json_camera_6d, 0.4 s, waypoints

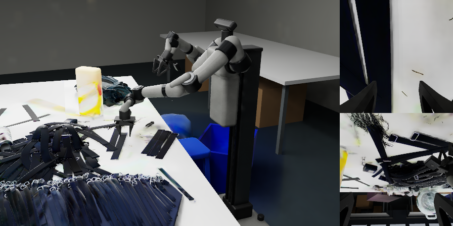R -75 -230 2100, -53 84 9, 32 30 -90, 89. L -231 111 1923, -1 95 32, 100 2 -2, 45. Camera 823, 0 -94 -34
{"right": {"position": [-0.075, -0.230, 2.100], "rotation": [0.786, 0.445, 0.430, 0.322, 0.300, -0.898], "gripper": 0.089}, "left": {"position": [-0.231, 0.111, 1.923], "rotation": [0.023, -0.322, 0.947, 1.000, 0.021, -0.017], "gripper": 0.045}}

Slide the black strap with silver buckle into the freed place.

{"right": {"position": [-0.074, -0.228, 2.101], "rotation": [0.786, 0.445, 0.430, 0.322, 0.299, -0.898], "gripper": 0.089}, "left": {"position": [-0.259, 0.121, 1.938], "rotation": [0.033, -0.336, 0.941, 0.999, 0.013, -0.031], "gripper": 0.047}}
